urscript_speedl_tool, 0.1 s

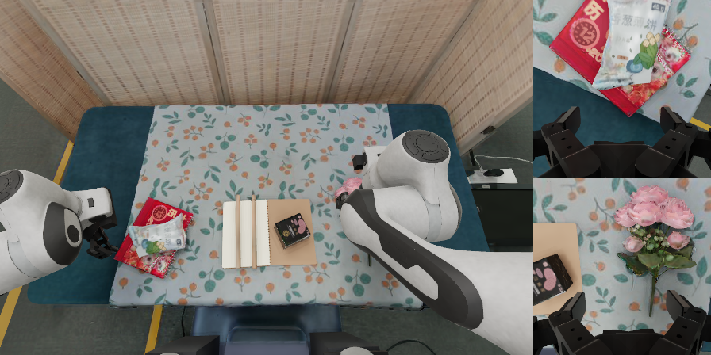R 237 700 221, -1 100 1, 100 1 4, 85. L -424 726 161, 0 100 0, 39 0 -92, 85. Camera 878, -1 91 41, 100 1 0

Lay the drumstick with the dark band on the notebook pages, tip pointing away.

speedl(in_tool([-0.003, 0.086, -0.017, 0.00, 0.00, 0.00]), a=5) # right
rq_move(0) # right
speedl(in_tool([0.000, 0.000, 0.000, 0.00, 0.00, 0.00]), a=5) # left
rq_move(1) # left
